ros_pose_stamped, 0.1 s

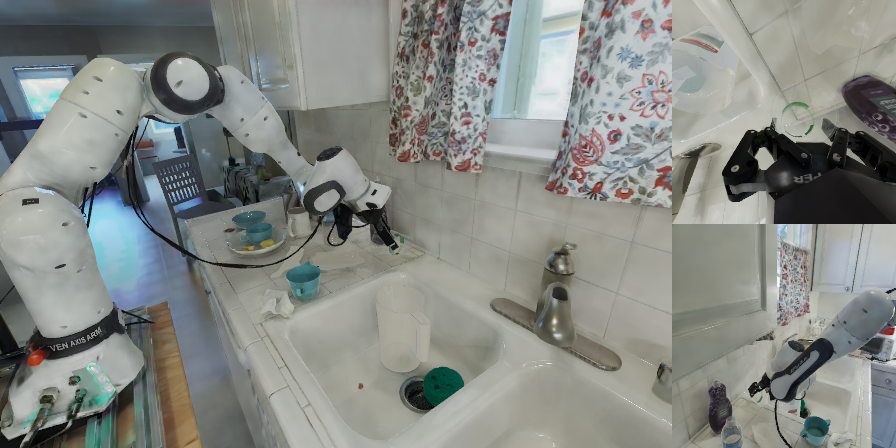R 760 14 88, 53 -6 -84, 42 89 20, 81. Camera 171 -684 532, 46 80 -39, 85 -52 -8
pose: {position: {x: 0.7604, y: 0.0137, z: 0.0876}, orientation: {x: 0.235, y: 0.931, z: 0.036, w: 0.277}}
gripper: {position: 0.0812}

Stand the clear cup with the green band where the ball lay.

pose: {position: {x: 0.7249, y: 0.0187, z: 0.0911}, orientation: {x: 0.338, y: 0.912, z: 0.076, w: 0.220}}
gripper: {position: 0.0808}
